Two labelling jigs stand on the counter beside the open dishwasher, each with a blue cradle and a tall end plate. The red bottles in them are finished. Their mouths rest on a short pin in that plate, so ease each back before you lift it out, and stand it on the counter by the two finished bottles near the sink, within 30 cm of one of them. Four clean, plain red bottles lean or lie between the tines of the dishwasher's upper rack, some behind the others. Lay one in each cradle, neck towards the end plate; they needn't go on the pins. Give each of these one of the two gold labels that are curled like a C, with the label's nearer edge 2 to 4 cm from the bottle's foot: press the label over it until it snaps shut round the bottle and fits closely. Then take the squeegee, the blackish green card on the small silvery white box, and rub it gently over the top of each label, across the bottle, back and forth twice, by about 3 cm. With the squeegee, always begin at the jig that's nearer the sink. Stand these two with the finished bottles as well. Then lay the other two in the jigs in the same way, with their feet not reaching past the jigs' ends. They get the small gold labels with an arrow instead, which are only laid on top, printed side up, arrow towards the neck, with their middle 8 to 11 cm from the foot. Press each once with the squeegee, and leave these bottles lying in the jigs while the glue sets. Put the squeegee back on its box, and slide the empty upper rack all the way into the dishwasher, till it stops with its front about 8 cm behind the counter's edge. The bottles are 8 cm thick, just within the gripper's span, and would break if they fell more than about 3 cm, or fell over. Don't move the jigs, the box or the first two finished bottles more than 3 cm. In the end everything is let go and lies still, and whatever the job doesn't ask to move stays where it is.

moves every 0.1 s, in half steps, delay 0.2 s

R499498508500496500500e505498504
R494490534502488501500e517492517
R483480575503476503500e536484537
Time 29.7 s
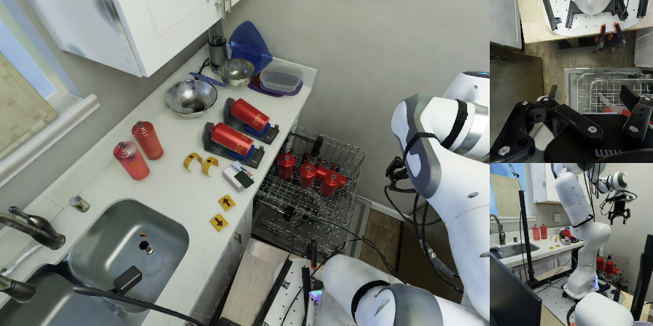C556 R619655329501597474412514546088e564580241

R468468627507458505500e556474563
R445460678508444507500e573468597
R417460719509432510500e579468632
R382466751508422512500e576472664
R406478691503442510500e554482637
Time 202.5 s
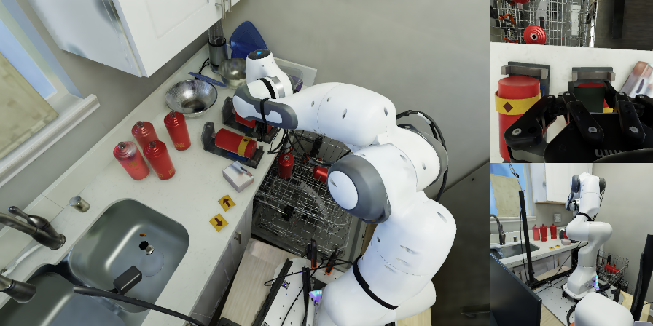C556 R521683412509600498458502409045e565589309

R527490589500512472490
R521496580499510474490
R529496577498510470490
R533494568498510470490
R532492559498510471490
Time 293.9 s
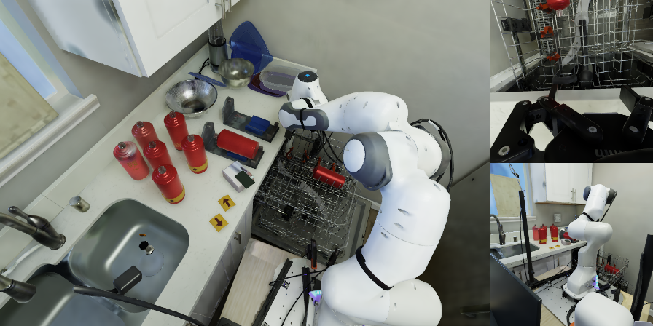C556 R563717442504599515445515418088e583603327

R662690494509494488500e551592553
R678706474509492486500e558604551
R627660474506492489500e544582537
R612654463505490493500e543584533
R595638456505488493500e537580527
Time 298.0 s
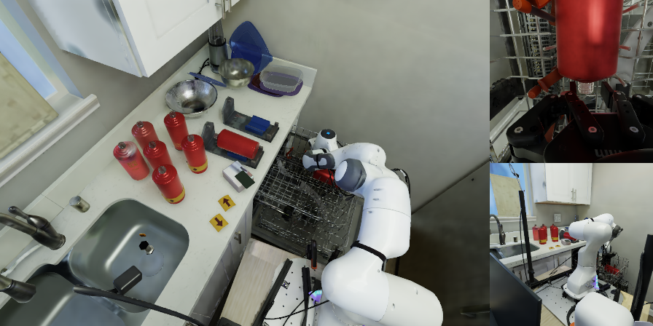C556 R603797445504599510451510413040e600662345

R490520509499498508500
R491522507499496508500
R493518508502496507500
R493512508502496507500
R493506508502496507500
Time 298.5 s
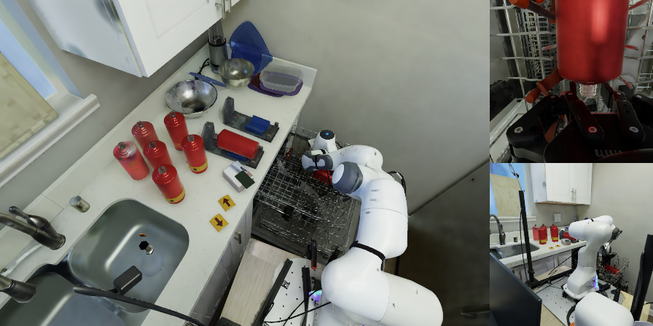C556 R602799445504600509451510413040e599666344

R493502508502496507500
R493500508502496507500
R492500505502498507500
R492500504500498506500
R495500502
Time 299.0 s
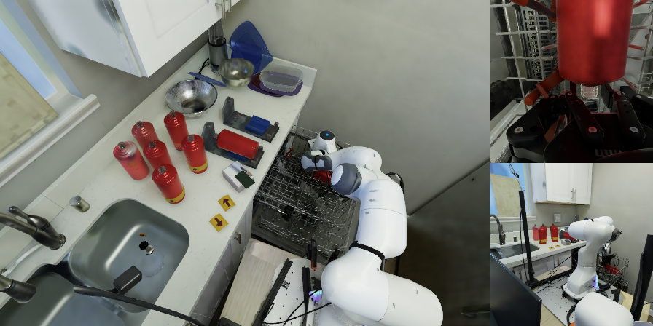C556 R602801446503599510451510413040e599668344

hold
hold
R503500497
R503500497
R503500497
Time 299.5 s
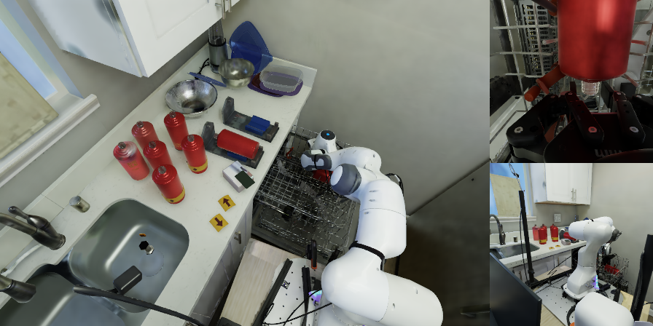C556 R601801447501599510452509413040e599669344

hold
hold
hold
R498500499500500500460
R500500500500500500460
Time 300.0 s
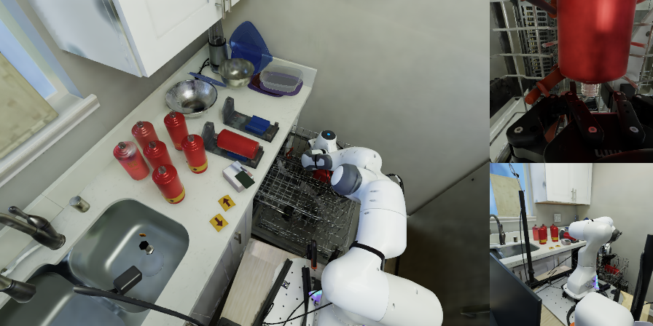C556 R602801446500600510452509413040e599669344

R500500500500500500463
R500500500500500500473
R500486500500500500477
R500474500500500500477
R489474507500500500477
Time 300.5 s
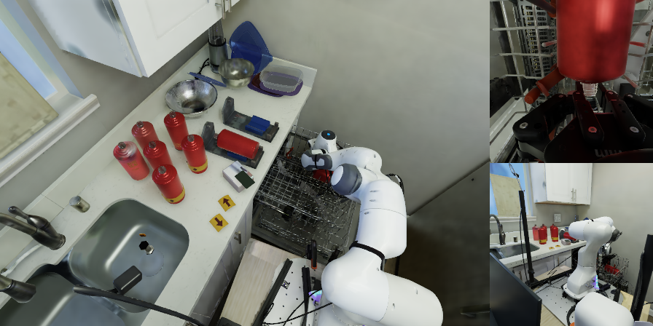C556 R602801446500600510452509413023e599669344

R479472511
R468474516
R465474519
R465478519
R475486516
R484494513
R490500511
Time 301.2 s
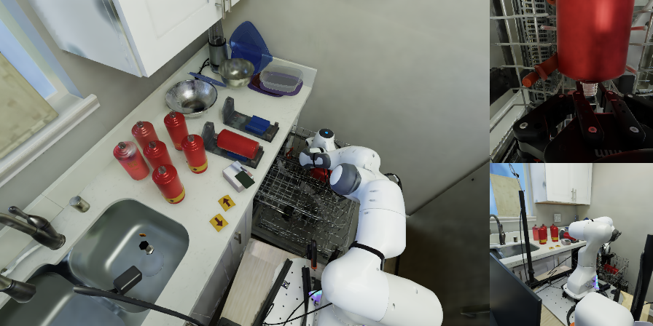C556 R598800448499600509452508412023e598669344

R494506511
R495510509
R495510509
R495506509
R495502509
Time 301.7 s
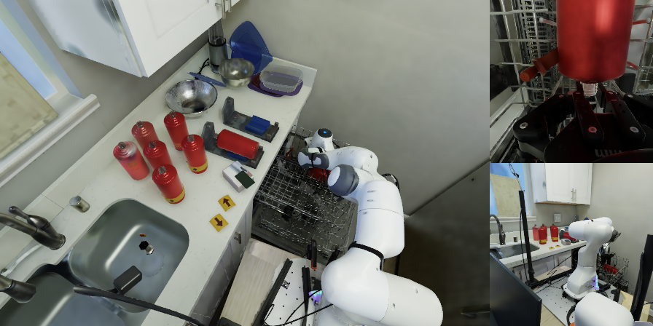C556 R597800448499600509453508412023e597670344

R493502508
R493502508
R493502508
R495502507
R496502505
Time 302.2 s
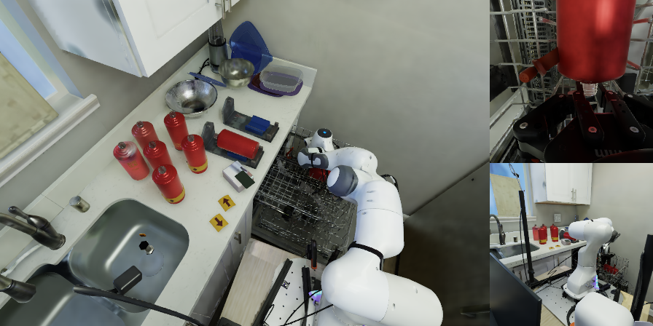C556 R596801449499600509452508412023e596671344

R501502503
R504502501
R504502500
R504502500
R504502500
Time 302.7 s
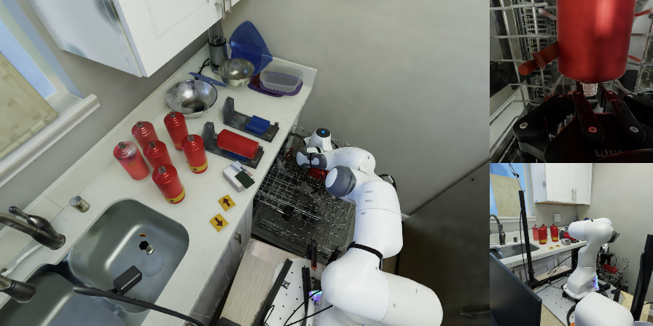C556 R595801449500600509452508413023e595672344

R505502498
R505502498
R503502497
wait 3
R501502498500498500514
R501502498500498500513
R501484498500498500513
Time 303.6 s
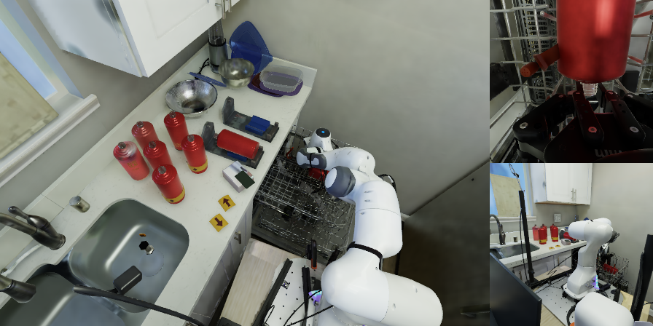C556 R596801450500600510452509413023e595672344

R498466499502498501506
R495446502
R496430499
R498420493
R500416489
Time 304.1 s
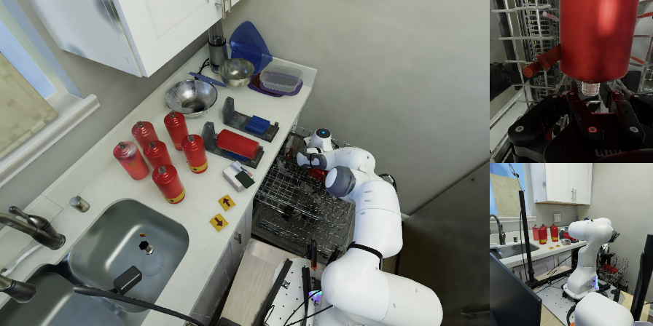C556 R596800450501599511452510413036e595672345

R519422466501500498540
R537432446506500496540
R555440426509500493540
R565442411510500491539
R559442409509500493529
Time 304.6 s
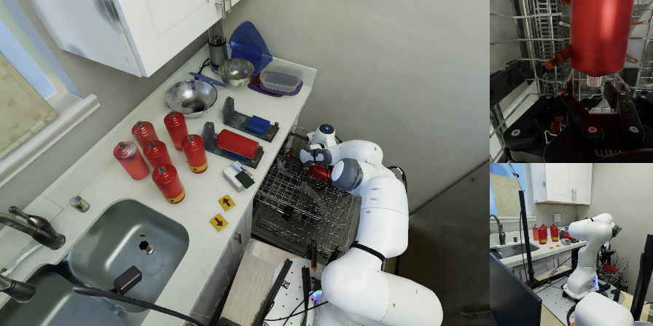C556 R600791450502599515452514414053e598660345

R549442414507500494520
R533444423506498496510
R511450442
R503454452501498496500
R500456460
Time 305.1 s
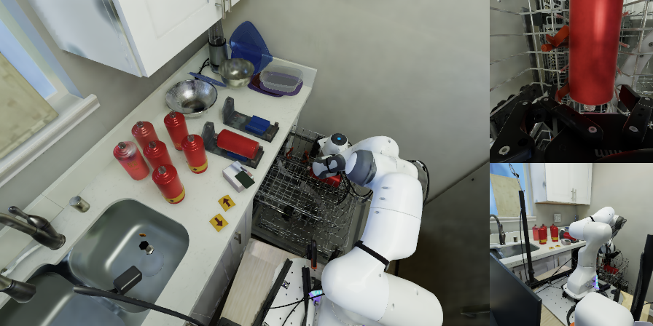C556 R613787440507597522451523416088e604647343

R501460464503498497500
R501462468
R498464471
R495466473501496498500
R494466476503496499500
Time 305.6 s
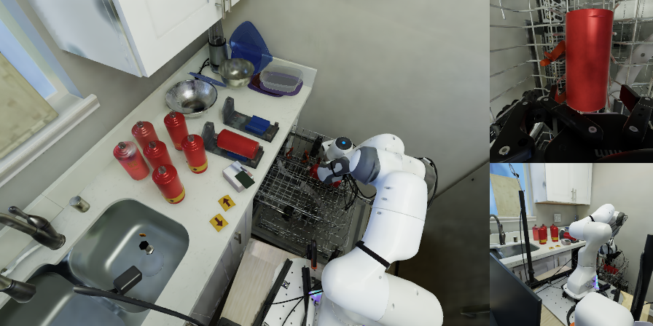C556 R617784435509597525451526417088e605641342

R496466477
R492468480
R487470482e489464494
R483472487e489466496
R483474489
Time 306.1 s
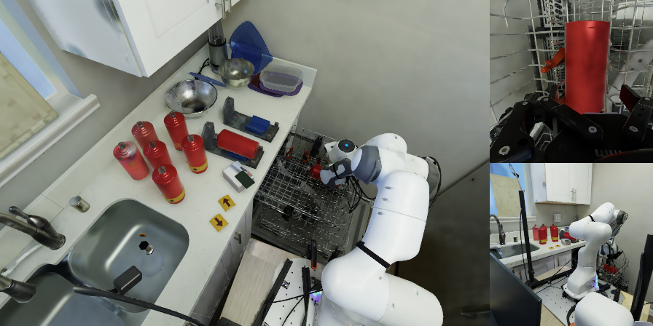C556 R619783433509596526452527417088e605639341

R480474490
R479474492
R483476494
R488484493
R494492493
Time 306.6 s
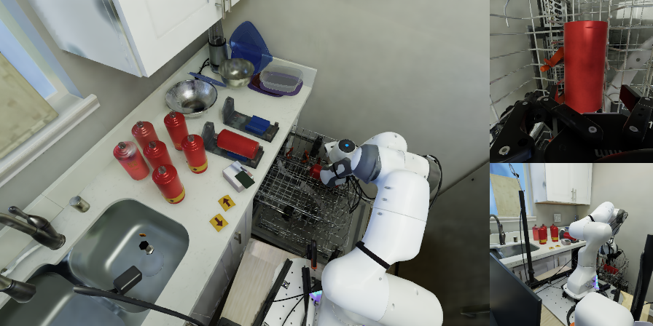C556 R618781432509596527452528417088e605637341

R500500496
R503504499
R504506501
R503504503
R503504503
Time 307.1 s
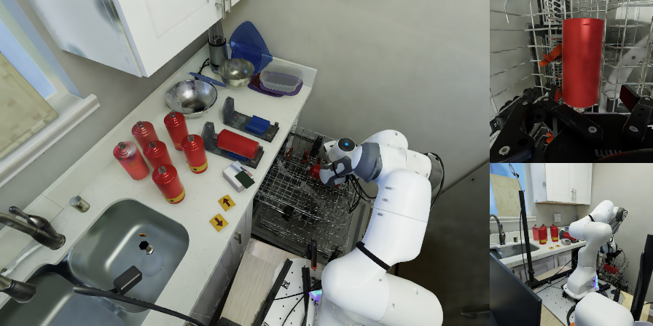C556 R616779431509596526453527416088e604634340

R503504503
R503504503
R503504503
R503504503
R503504503
R479512522495500502460
R457520542490500505460
R435528559486500508460
R424532572485500512466
R425538575483500511476
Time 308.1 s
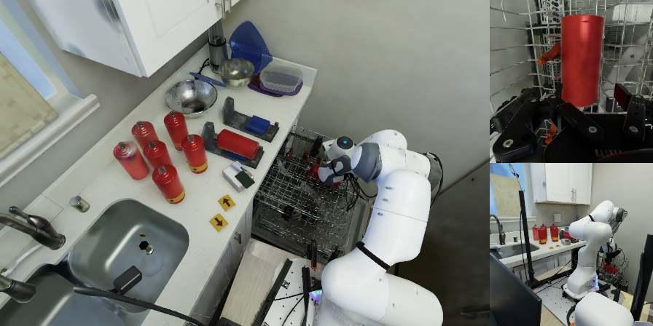C556 R614780432508597523453524415069e603636341

R429540576483500511486
R442546570486500510500
R451552563490500509500
R469560548494502504500
R484566537
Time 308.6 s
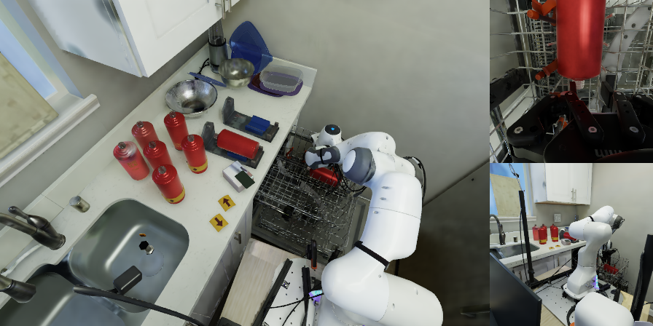C556 R600784442501599512452511413040e601646344

R496564528
R500558523
R501548520
R500532517
R498526516
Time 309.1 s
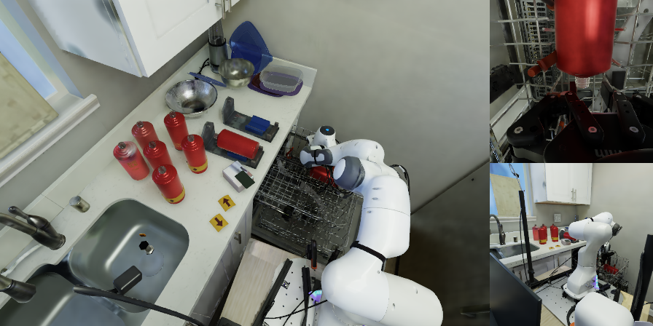C556 R598793446500600510452509413040e598659345

R497522514
R498522512
R496524511
R497526509
R497522509
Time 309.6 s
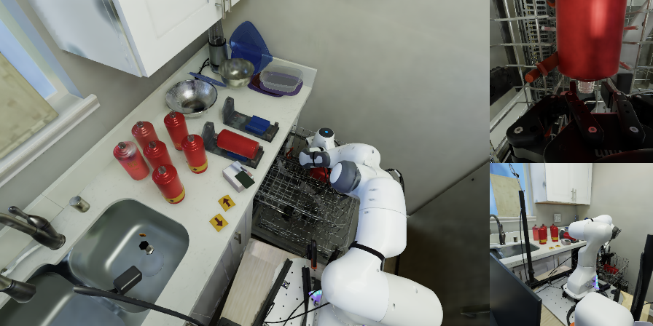C556 R598797447500599510451509413040e597665345

R497516508
R497512508
R497508508
R498506506
R498504506
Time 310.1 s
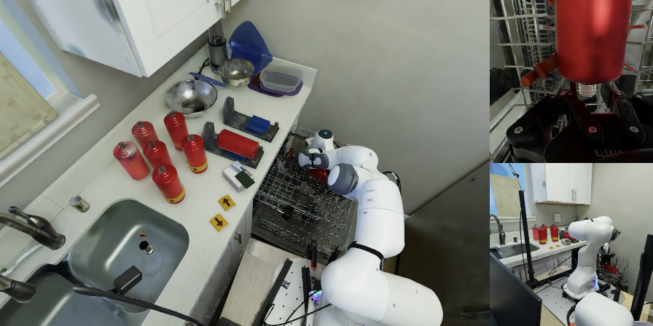C556 R598800448500599510451509413040e597668345

R496504505
R499504504
hold
hold
hold
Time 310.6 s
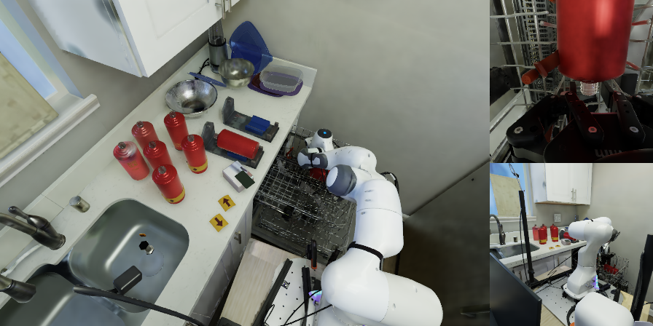C556 R597800448500599510451509413040e596670345

hold
hold
hold
R499498497499500502460
R499498497499500502460
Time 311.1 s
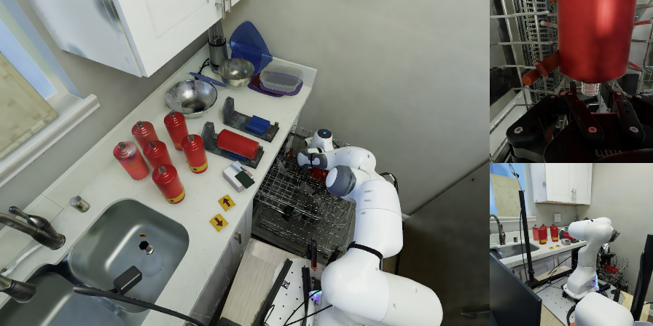C556 R597801449500599510451509413040e596671345

R501498498499500502463
R501498498500500500473
R501488498500500500476
R501478498500500500477
R496474500500500500477
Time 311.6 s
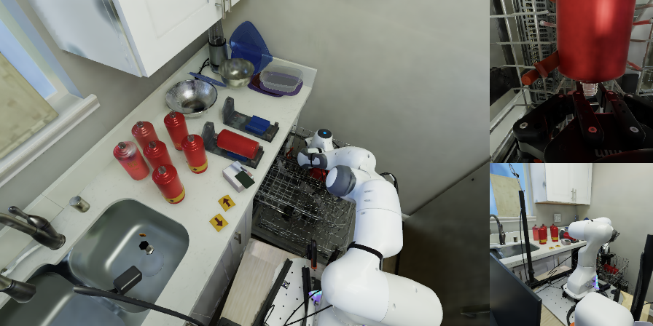C556 R597801449500599510451509413023e596671345

R490470503
R482470508
R477472511
R479474509
R484482509
R491490507
R496492505
R498498506
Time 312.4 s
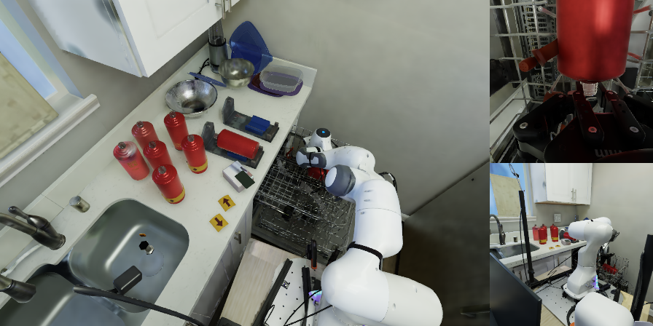C556 R595800450499599510452509413023e595670345

R498506506
R498506506
R498506506
R498506506
R498504506
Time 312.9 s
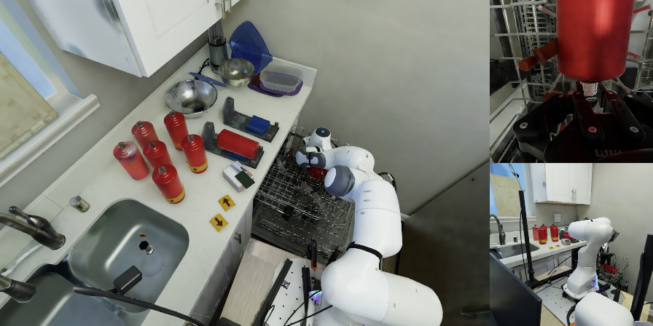C556 R594800450499600510452508413023e595671345

R498502506
R499502504
R499502504
hold
hold
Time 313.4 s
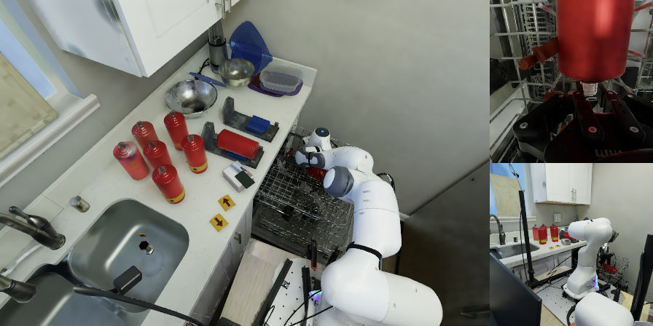C556 R594800450500600510452508413023e594672345

R500490500
R500478500
R492476504
R486476508
R484474509
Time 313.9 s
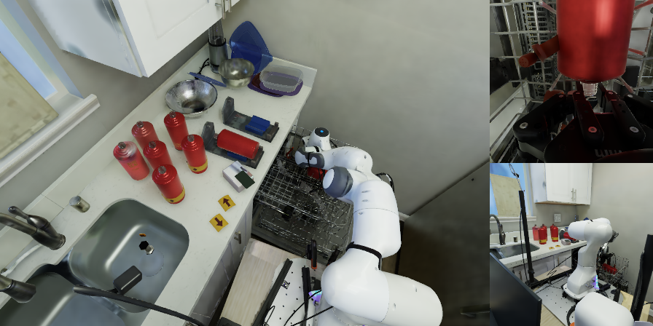C556 R594800450500600510451509413023e593672345

R489482507
R496490505
R501492503
R504498501
R504504501
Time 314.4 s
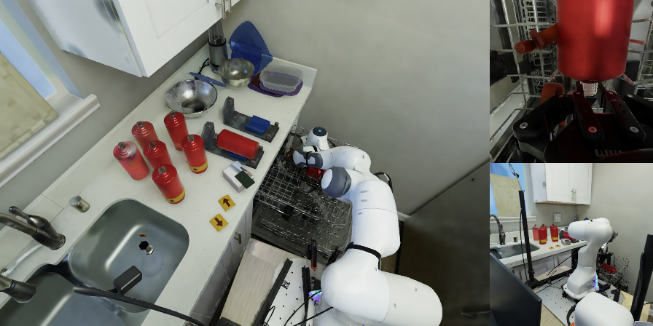C556 R591800451500599510452509413023e592672345

R504506501
R504504501
R504504500
R504504500
R503504497
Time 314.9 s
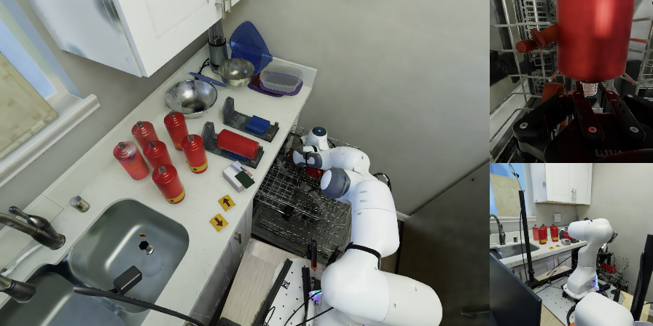C556 R591800452500599510452509413023e592673345

R503504497
R503504497
R503504497
R503504497
R504502495
